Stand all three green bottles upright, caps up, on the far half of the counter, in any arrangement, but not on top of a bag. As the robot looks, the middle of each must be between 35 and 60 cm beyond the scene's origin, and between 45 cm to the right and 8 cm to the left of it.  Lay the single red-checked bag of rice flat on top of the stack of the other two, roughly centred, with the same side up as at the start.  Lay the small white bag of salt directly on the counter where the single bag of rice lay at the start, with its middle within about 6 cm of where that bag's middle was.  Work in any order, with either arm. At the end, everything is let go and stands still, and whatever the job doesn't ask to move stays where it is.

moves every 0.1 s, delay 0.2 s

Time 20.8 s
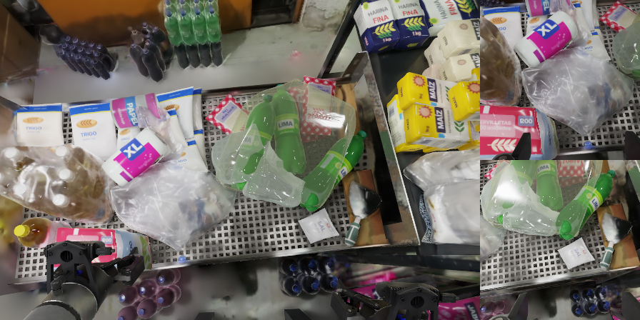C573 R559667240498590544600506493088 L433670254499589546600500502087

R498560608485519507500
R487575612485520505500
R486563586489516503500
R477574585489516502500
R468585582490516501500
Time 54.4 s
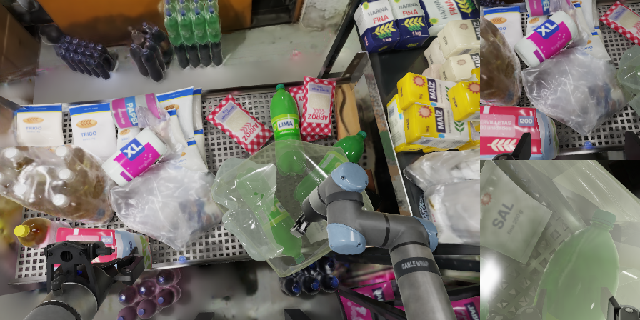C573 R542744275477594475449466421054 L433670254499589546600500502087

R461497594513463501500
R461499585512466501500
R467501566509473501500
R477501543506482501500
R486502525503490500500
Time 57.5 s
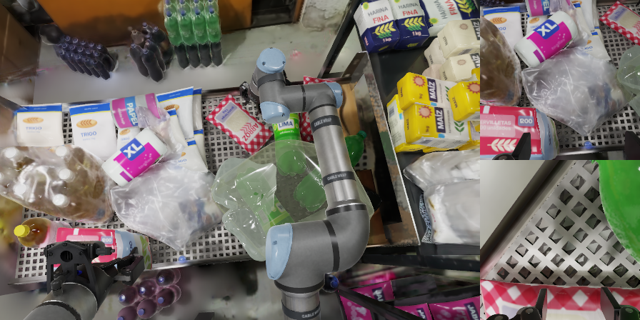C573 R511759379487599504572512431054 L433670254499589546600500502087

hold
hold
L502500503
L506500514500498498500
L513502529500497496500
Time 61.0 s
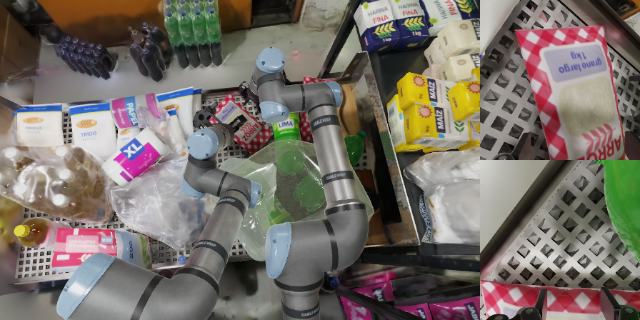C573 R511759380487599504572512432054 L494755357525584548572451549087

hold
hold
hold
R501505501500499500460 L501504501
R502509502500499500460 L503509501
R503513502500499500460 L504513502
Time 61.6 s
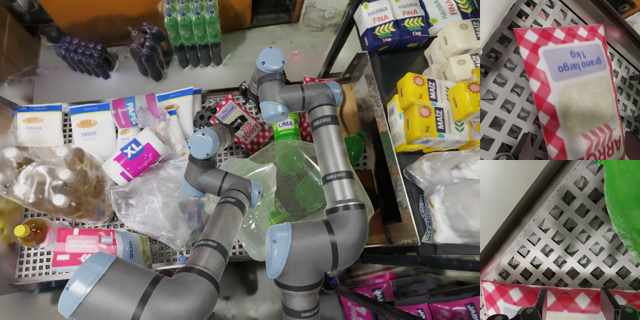C573 R511759380487599504572512432054 L495756358525584548572451549087

R504516503 L505515503
R505517502500499500460 L505515503500499500500
R505517502500499500469 L504515503
R504517501500499500483 L504514503
R504516501500499500486 L504513502
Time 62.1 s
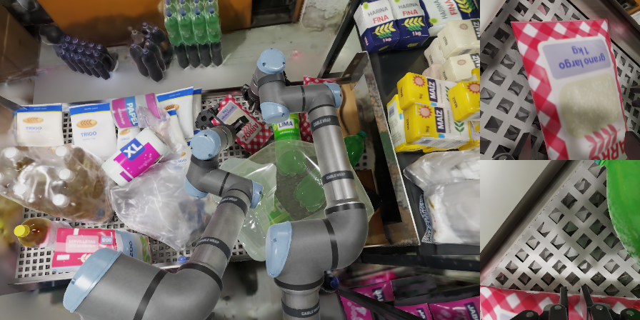C573 R512762381487599504573513433015 L496759358525584548572451549087

R503515501500500500490 L503512502
R503513501 L503510502
R503512501 L503509502500499500500
R503511501 L502508502
R503511501499499500500 L502508502
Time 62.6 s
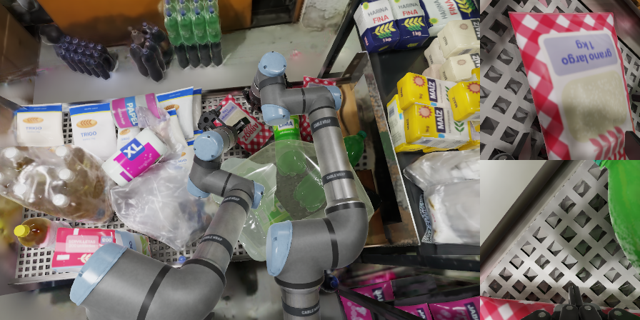C573 R513765381487599505573513433000 L497763359525584548572451549087

R502510500 L502507501
R501509500 L501507501
R500508499 L501506501
R500508499 L500506501
R500507499 L500505501
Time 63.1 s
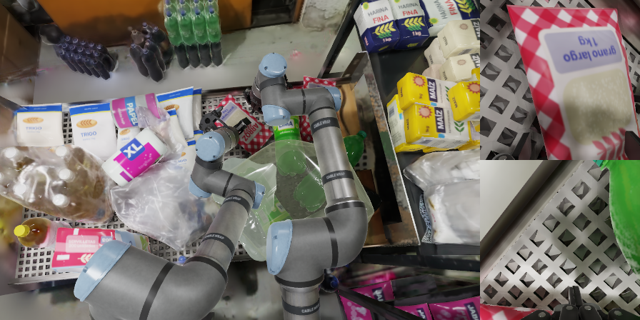C573 R513767381487599504574513434000 L498765359525584548571451550087

R500507499 L500505501
R500507499 L500504501
R499507498 L500504501
R499506498 L500504501
R499506498 L500504501
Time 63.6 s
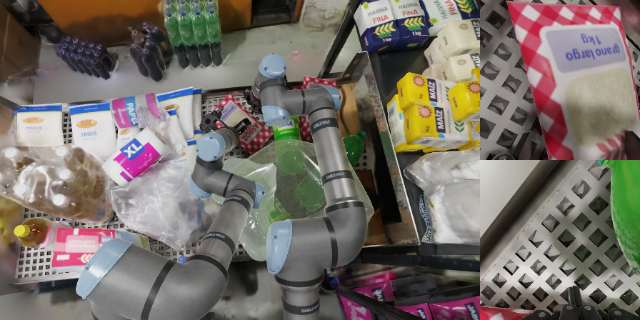C573 R513768381487599504574513434000 L498766359525584548571451550087

R499505498 L500504500
R498504498 L500504500
R497503498 L500505500
R497502497 L499506499
R497501497 L499506499
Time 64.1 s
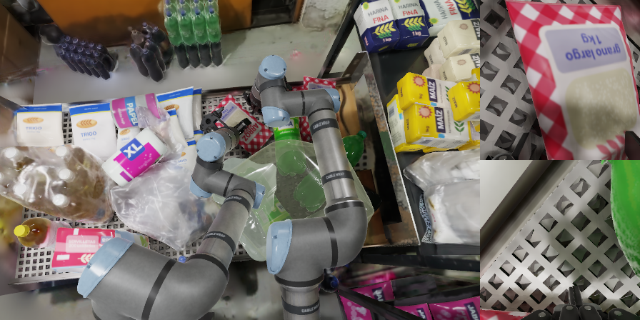C573 R513769381487599504574512434000 L498767360525584548571450550088

R497500498 L499506499
R498500499 L499506498
L499506498
L499506498
L499506498
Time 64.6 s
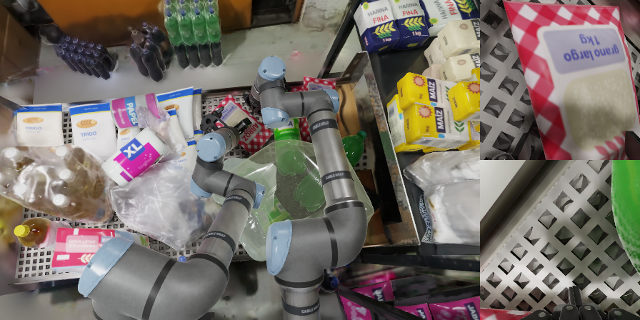C573 R513770380487599504574512434000 L499767360525584549571450549088

L499506498
L499506498
L499506498
L499506498
L499506497
L499506497
L499506497
L499506497
R497500496 L499504497
R494500493 L499502497
R491500489 L499502497
R489500487 L499502497
R488500486 L499502498
R487500485 L499502498
R488500487 L499501498
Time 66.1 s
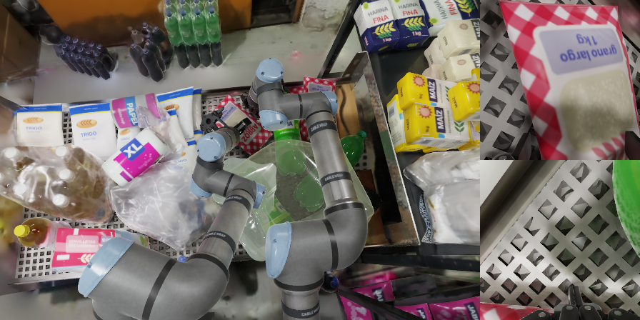C573 R511770378487599504574512434000 L499767360525584549571450550088

R488501489 L499499499
R489500492 L499496499
R490499493 L500492500
R492494495 L501486501
R493489496 L503480502
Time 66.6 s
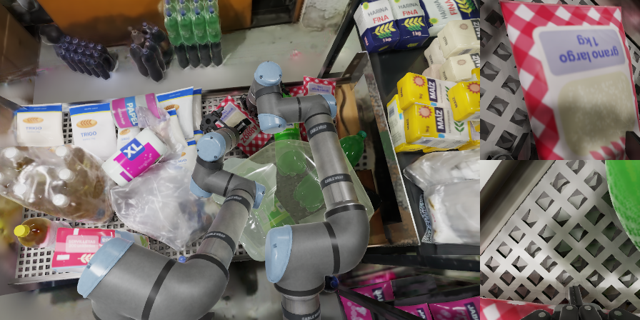C573 R510769377488599505573513433000 L498767360524584548571451550088

R494483498 L504474504
R495480499 L505470506
R496478500 L506468506
R497478500 L506467506
R498478500 L507466506
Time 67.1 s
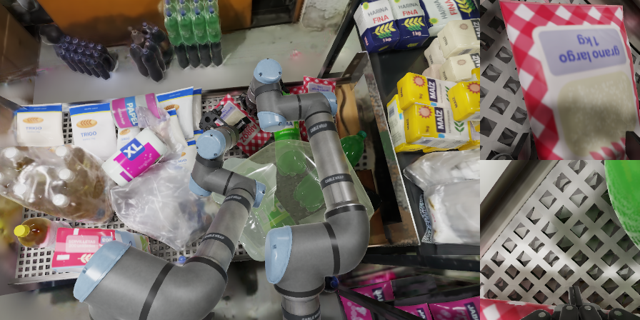C573 R510766376488599505574512433000 L498764359524585547571452551088

R498479500 L507467506
R499479500 L508467506
R500479499499500500500 L509467506
R500478499 L509467506
R500478498499501500500 L509466505
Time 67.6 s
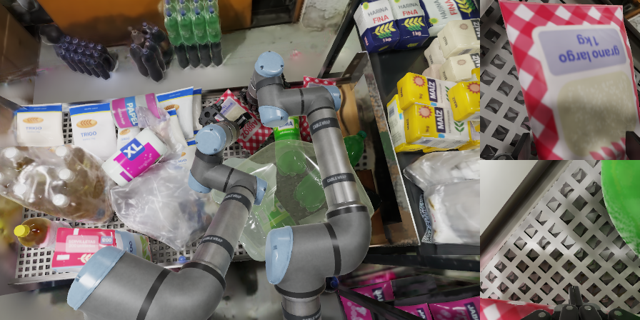C573 R511759377488599505574512434000 L498757360524585547571452551088

R501478498 L510466505
R501478498 L510466505502502499500
R501477498 L510466505
R501478498499501501500 L510467505
R500484498 L509472505
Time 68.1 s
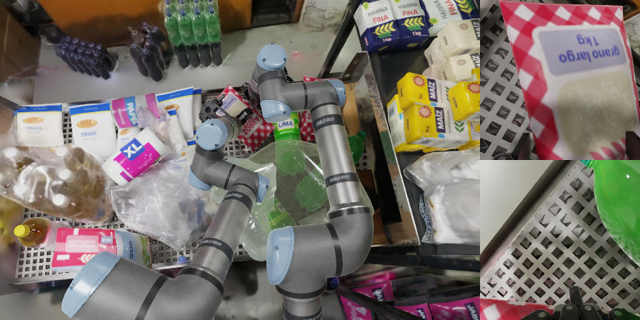C573 R512752378488599505573512433000 L500750361524585547572452551088

R499490498 L508478504
R497495497 L506483504
R496498497 L506487503
R495500497 L505489503
R495501497 L505490503
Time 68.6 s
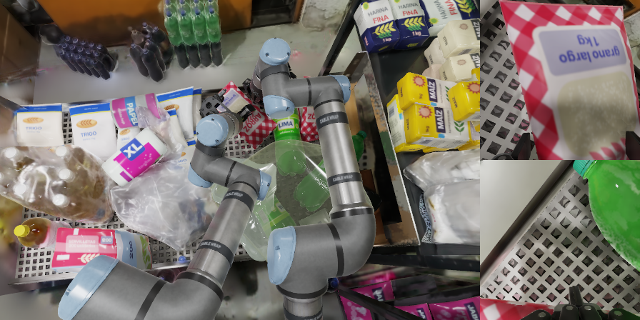C573 R513747378488599505572512432000 L501745361524585547572452550088

R495501497 L505490503
R495502496 L505491503
R495503496 L505491502
R495503496 L505491502
R495503496 L505491502
R495503496 L505491502
R495502496 L505491502
R495502496 L504491502
R495502497 L504491502
R495502497 L504491503
R495502497 L504491502
R495503496 L504491502
R495503496 L504492502
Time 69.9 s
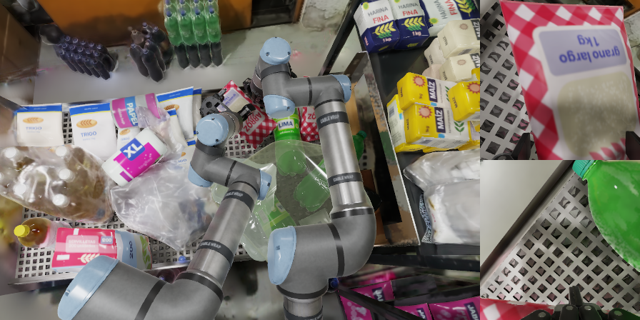C573 R513746378488599505572512432000 L501744361524585547572452550088

R495504496 L504492502
R495504496 L504492502
R499500497499501500500 L508488503502502499500
R504496497 L513485504502503499500
R509492497499503500500 L517481505502504499500
R513489498499504500500 L520478505502505499500
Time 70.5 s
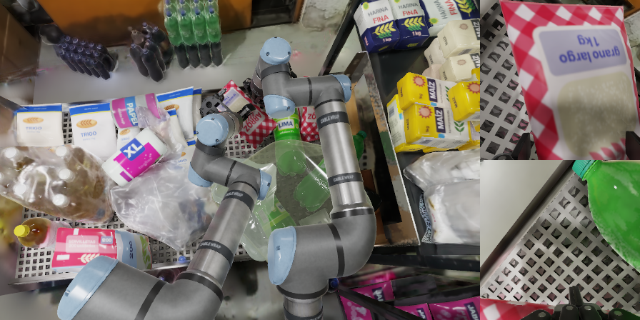C573 R513746378488599505572513432000 L501744361524585547572452550088

R510491498499503501500 L518479505502504499500
R511491498499504501500 L519479505501505499500
R511490498499504501500 L519479505501505499500
R512489498499504501500 L520477505501505499500
R513488498499504501500 L521477505502506499500
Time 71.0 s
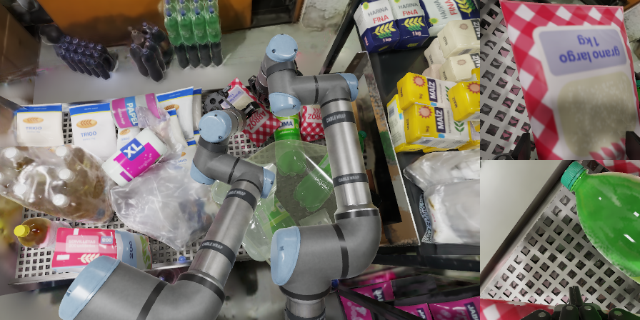C573 R518743378488599506570512429000 L504741362526585546574452547088

R510491497499503501500 L518480505502505499500
R512494497499504500500 L520483505502505499500
R513497498499504500500 L521486505502505499500
R516500498499505500500 L524489505502506499500
R518502498499506500500 L526491506501507499500
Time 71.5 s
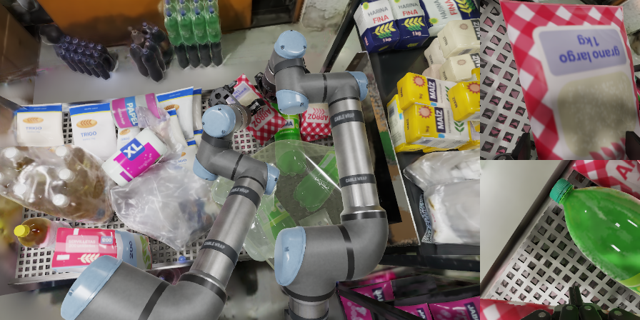C573 R523739379488599506566513426000 L509737363528585545576452544088

R520503498499506501500 L527492506501507499500
R521503499499506501500 L528492506501507499500
R521503499499506501500 L528492506501507499500
R516502498499505501500 L525492506501506499500
R516502498499505501500 L525493506502506499500
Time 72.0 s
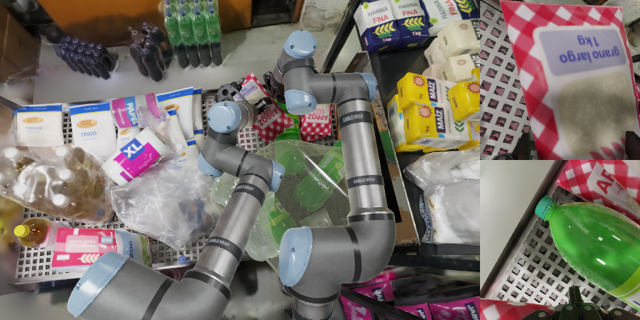C573 R529739379489599507562513422000 L514736364531585543579452539088

R516502498499505501500 L525493506502506499500
R517502498499505501500 L526493506502507499500
R518502498499506501500 L527493506501507499500
R519502499499506501500 L528493506501508499500
R520502499499506500500 L528493506501508499500
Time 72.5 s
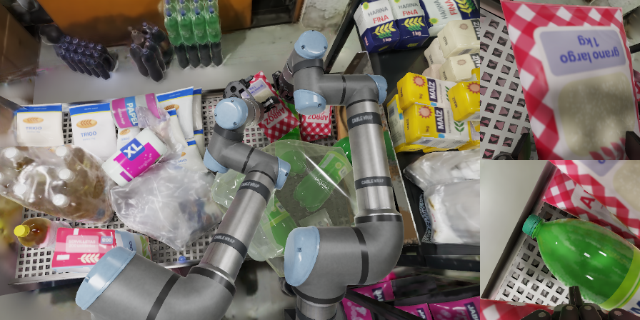C573 R536739379489599508557513419000 L520736365533585541581452534088

R520502499499506500500 L529493506501508499500
R516502498499505500500 L525493505501506499500
R516502498499505501500 L525493504501506499500
R516502498499505501500 L526494504501506499500
R517502499499505501500 L527494504501507499500
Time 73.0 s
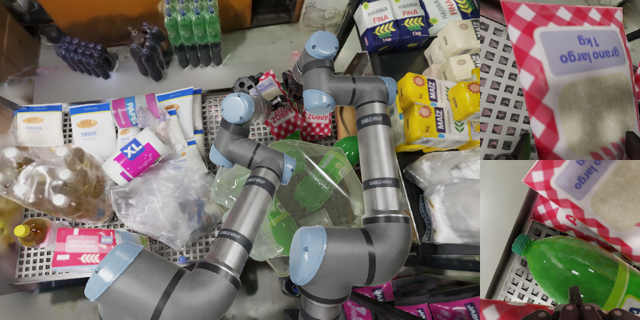C573 R543739379490599508551512415000 L526736366536585539583452529088

R519502499499506501500 L528494505501507499500
R519502499499506501500 L529494505501507499500
R520502499500506501500 L529494505501508499500
R520502499500506501500 L529494505501508499500
R515502499500505501500 L525494504501506499500
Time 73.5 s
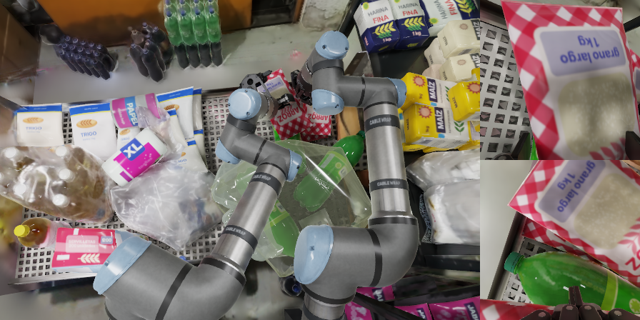C573 R550739379490599509546512412000 L532736367538585536584452524088

R515502499499505501500 L525494504501506499500
R515502499499505501500 L525494503501506499500
R517502499499505500500 L527494504501507499500
R518502499499506500500 L528494504501507498500
R519501499499506500500 L529494504501508498500
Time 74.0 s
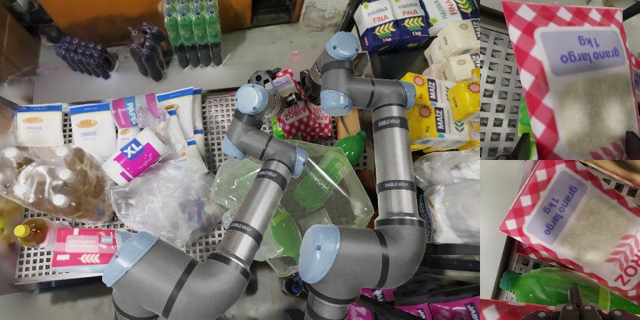C573 R556739379490599509541513409000 L538736369540585534586452519088

R520501499500506501500 L530494504501508498500
R520501499500506501500 L530494504501508499500
R515501499500505501500 L525494502501506499500
R514502499499505501500 L525494502501506499500
R514502499499505501500 L525494502501506499500
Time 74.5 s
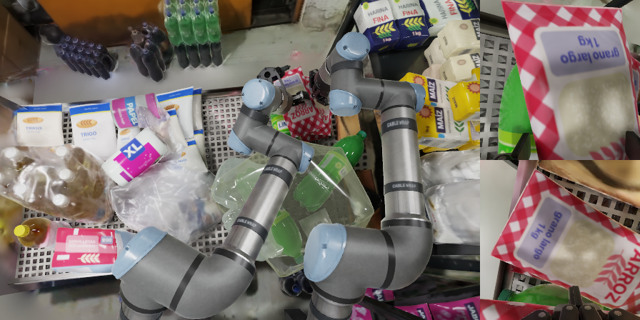C573 R563739379491599510535512407000 L545736370543585531587452513088

R516502499499506501500 L527494503501507499500
R518502499499506501500 L529494503501508499500
R519502499500506501500 L530494503501508499500
R520501499500506501500 L530494503501508499500
R520501499500506500500 L530494503501508499500
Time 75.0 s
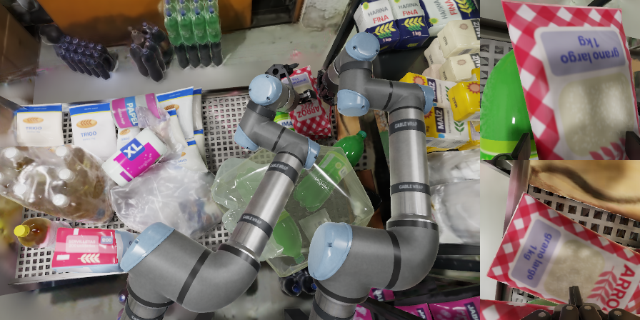C573 R569739379492599510529512405000 L550736371544585529587452508088

R519504499500506500500 L530497503501508499500
R519507499499506500500 L529500503501507499500
R518510499499506501500 L529503503501507498500
R518512500499506501500 L528505503500507498500
R517514500499506501500 L528507502500507499500
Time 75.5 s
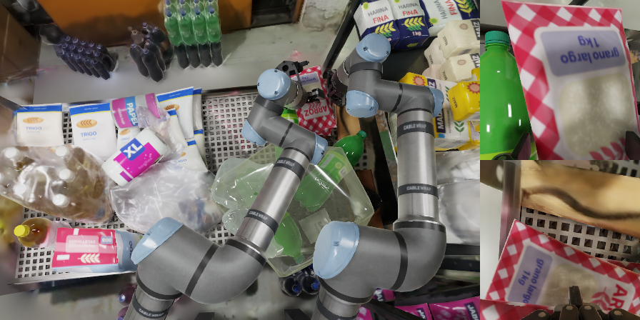C573 R577739379493599511522513403000 L557736372546585526588452501088

R517516500499506501500 L528508502500507499500
R513514500500504501500 L524506501500506499500
R509516499500503501500 L520509500500505499500
R505518499 L516512499501504499500
R502520499 L513516499501503499500
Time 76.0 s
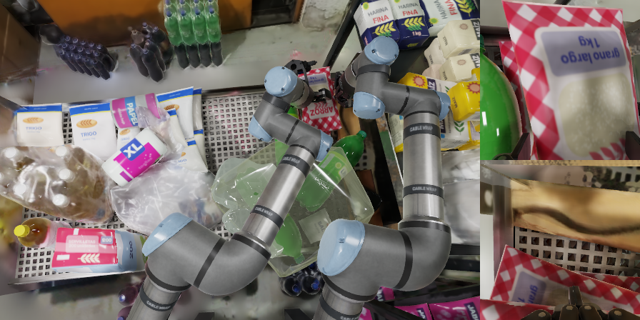C573 R583742379493599511516512402000 L563739374548585523587452496088

R500522500 L512518499
R499523500499501501500 L511520499
R498521500 L509517498
R497516499 L508512498
R496511499 L507506497
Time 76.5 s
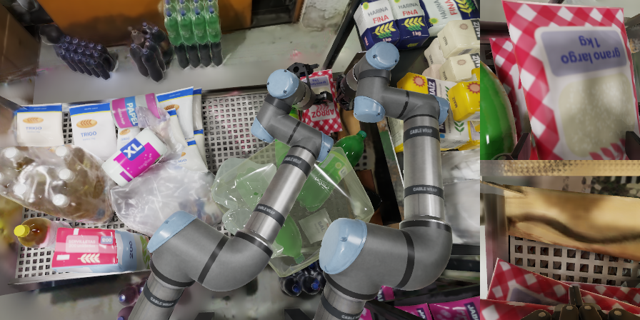C573 R586747379494599512515513402000 L565744374549585522587451494088

R502506500 L503502496
R507504501 L499499496
R510503502 L497498495
R509497502 L496491496
R508490501 L496484498
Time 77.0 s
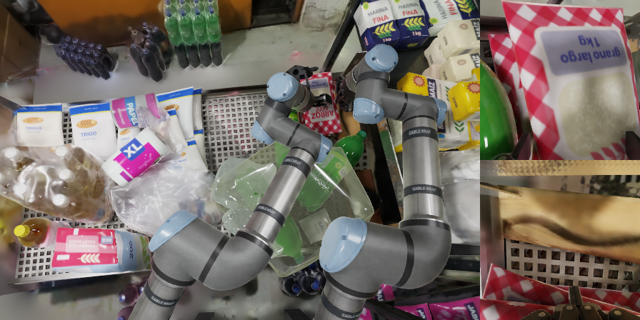C573 R586749379493599511514512402000 L566747374549584522587451494088

R505485501 L496479499
R504483500 L496475500
R502485500 L497479501
R502483500500500500540 L497478501
R502481500500500500540 L497478501
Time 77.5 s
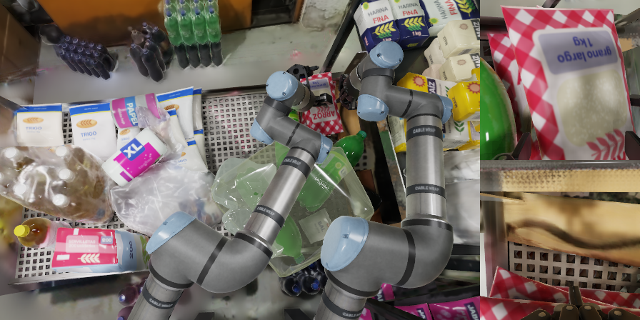C573 R588746380493599511514512402000 L565743373549584522587451493088

R502479500500500500540 L496476501
R502477500500500500540 L496474501
R501481500500500500538 L497478501
R501487500500500500524 L497484501
R501492500500500500509 L498489501
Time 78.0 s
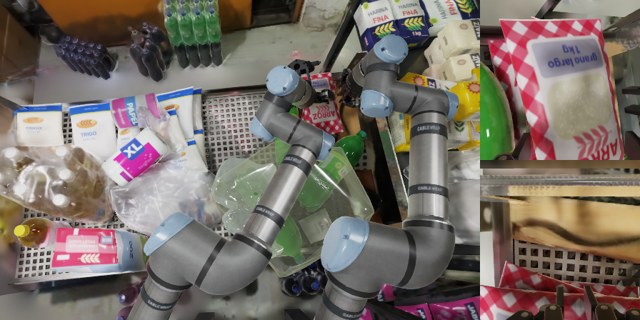C573 R588741380493599511514512402030 L565737373549584522587451493087

R501496500500500500507 L498493501
R501498500 L498495501
L498496501
L498497501
L498498500
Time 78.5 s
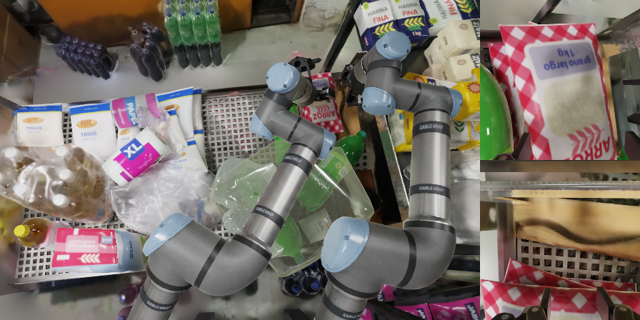C573 R588738380493599511514512402047 L565735373549584522587451493087

hold
hold
hold
L500502500
hold
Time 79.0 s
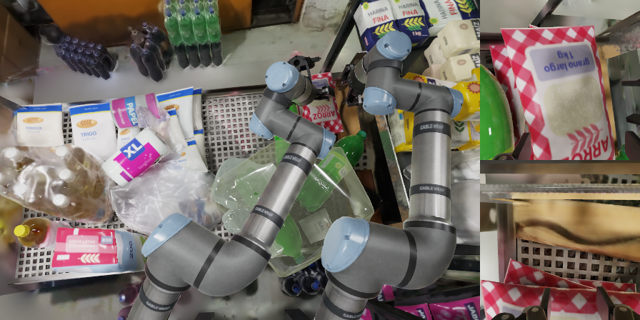C573 R588738380493599511514512402047 L564733373549584522587451493087

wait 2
L491495502
L465480507501500502500
L423456512503498505500
L373426514506497508500
L386435511505497507500
L412450507504498506500
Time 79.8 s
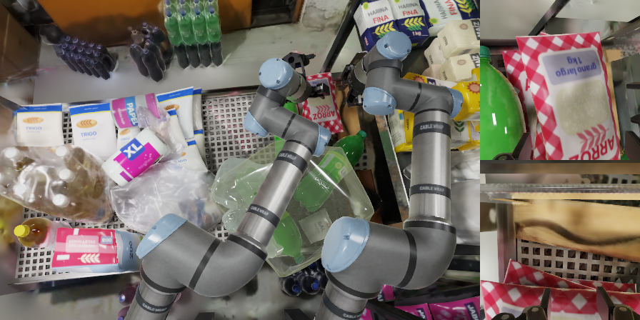C573 R588738380493599511514512402047 L556729375548585523588452493087

L383436499505497508500
L409451497504498506500
L356424485505496510500
L383439485504497508500
L410453486503498506500
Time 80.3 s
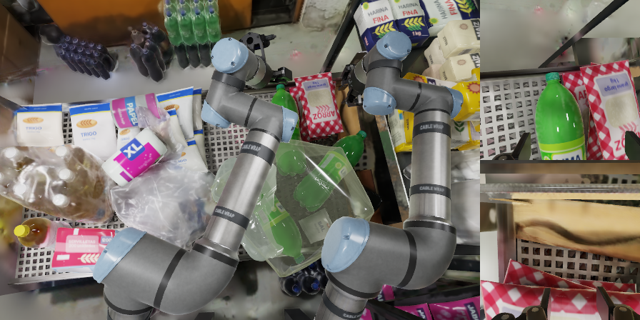C573 R588738380493599511514512402047 L523711377541586529591459493087

L371436468503497509500
L398450472502498508500
L345426445503496512500
L376440452503497510500
L406455461502498508500
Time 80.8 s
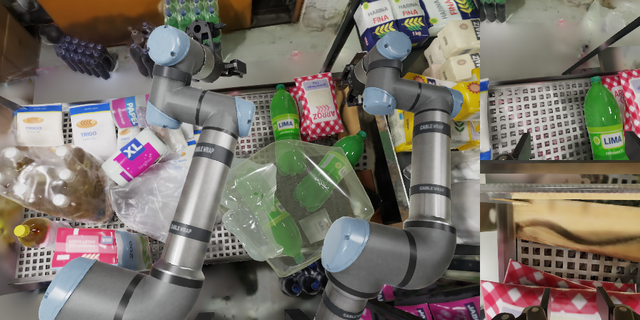C573 R588738380493599511514512402047 L488693372533588533594467494087

L376442434502497510500
L403456445501498508500
L363439408501497512500
L393453424500497510500
L420465440500498507500
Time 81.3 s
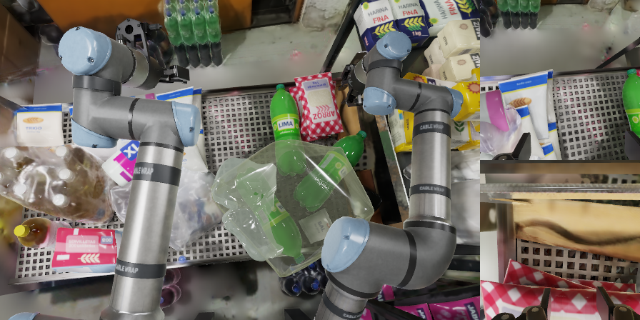C573 R588738380493599511514512402047 L452676357523590536597477496087

L403459413499497510500
L426469431499498507500
L403460396499498510500
L426469416499498508500
L416466393498498510500
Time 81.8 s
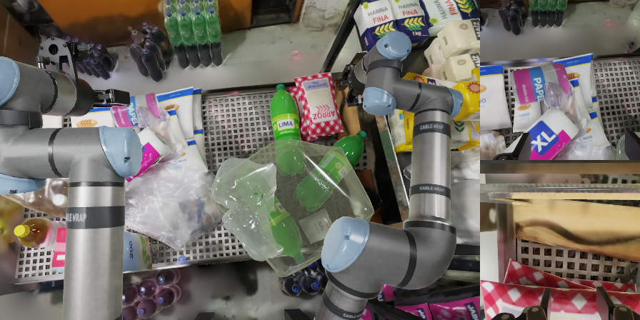C573 R588738380493599511514512402047 L422663334513592537599486499087

L439475417498498508500
L437476405498498508500
L444479406497498508500
L454483418498499506500
L468488440498499505500
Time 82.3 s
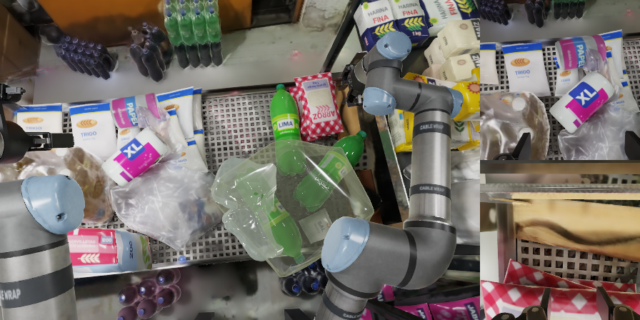C573 R588738380493599511514512402047 L399654307504593536600495501087

L481493463499499503500
L490497480
L495499490
L498500495
L499500497
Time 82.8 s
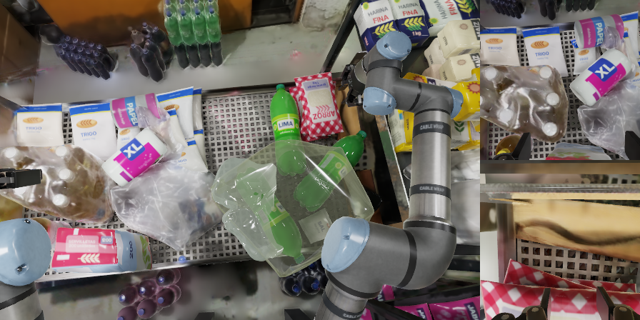C573 R588738380493599511514512402047 L389650290499594535600500502087

hold
hold
hold
hold
hold
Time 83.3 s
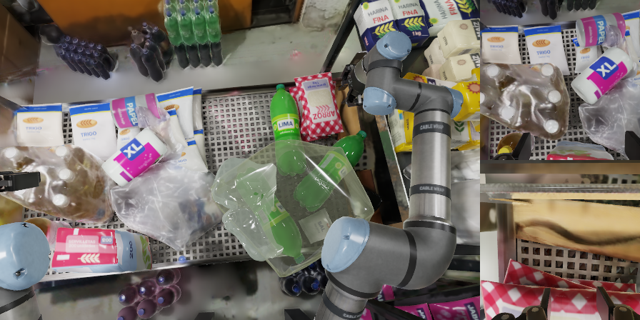C573 R588738380493599511514512402047 L389650289499594534600500503087

R501500499501499499500
R504502497502497497500
R507505494503492493500
R512507489504488488500
R516509484505483484500
R519510477506479480500
R521510469507477476500
R522509460506475474500
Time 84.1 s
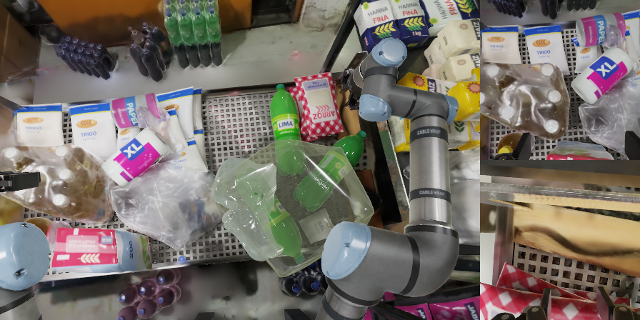C573 R591740378500599514524513404047 L389650289499594534600500503087

R522508452506475472500
R521505445504475471500
R520503441503477472500
R518501439502479473500
R515499442501482476500
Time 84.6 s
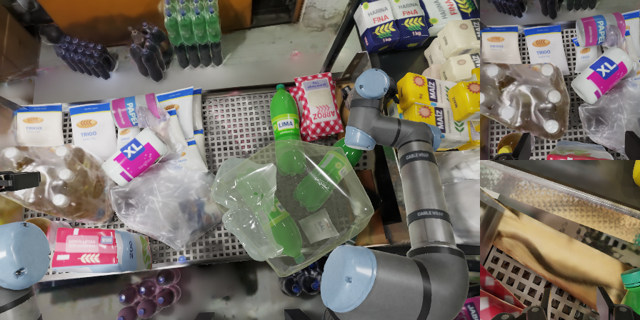C573 R597743366522595523551509414047 L389650289499594534600500503087

R512498448500486480500
R508498460500490485500
R505498473500494490500
R503499484500496494500
R502499492500498497500
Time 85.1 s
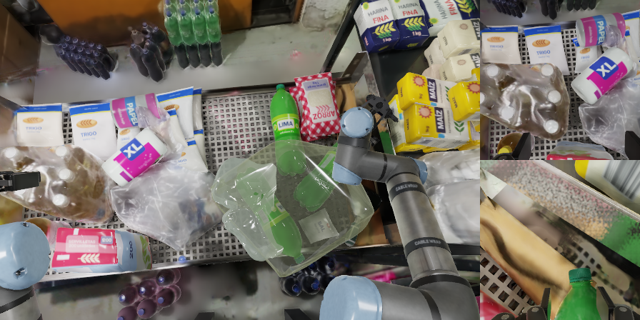C573 R601743350539587529566496425047 L389650289499594534600500503087

R501499496
hold
hold
hold
hold
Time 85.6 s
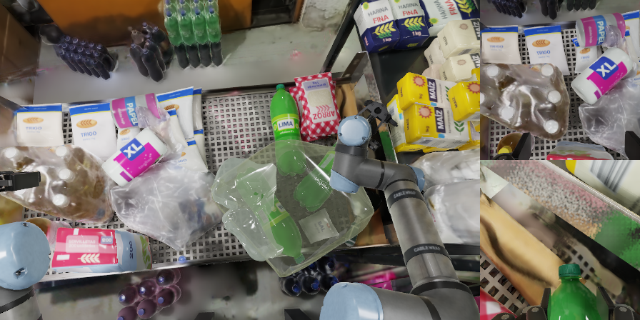C573 R602742347541586530568493427047 L389650289499594534600500503087

hold
R507520507498500502500
R521558518495501506500
R529578522493501508500
R526571519494501507500
R519551513495501505500
R511531507497500503500
R506516504
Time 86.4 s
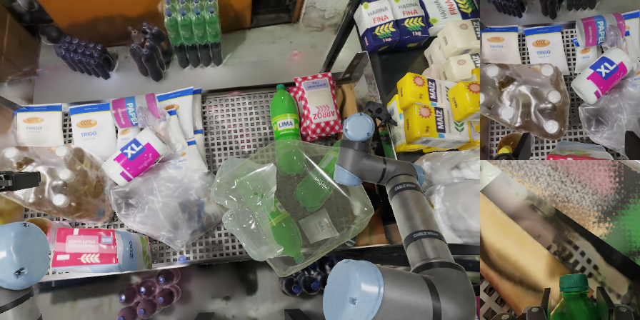C573 R607756351537589526568493427047 L389650289499594534600500503087

R503509501
R501506500
R501504500
R500502500
hold
